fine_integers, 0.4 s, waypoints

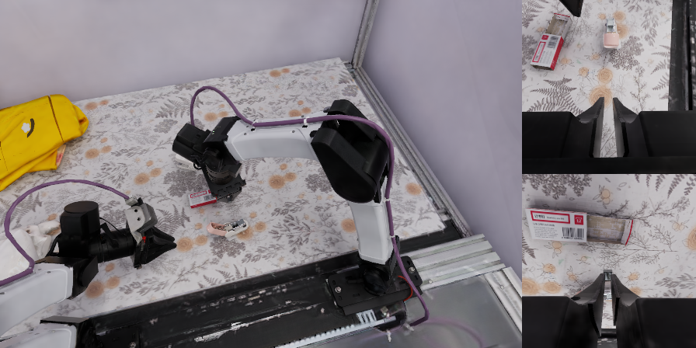R 273 -33 60, 35 -1 -94, 15 -99 7, 10. L 185 115 65, 19 -91 -36, -98 -21 1, 12. Camera -194 5 795, 56 -15 -81, -25 -97 0
27330,-3253,6046,30391,2464,5467,984,18515,11512,6534,16567,-13276,11243,1159

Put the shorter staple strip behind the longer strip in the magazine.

19688,-2590,9696,30021,3024,3076,232,18512,11512,6533,16570,-13288,11248,1102
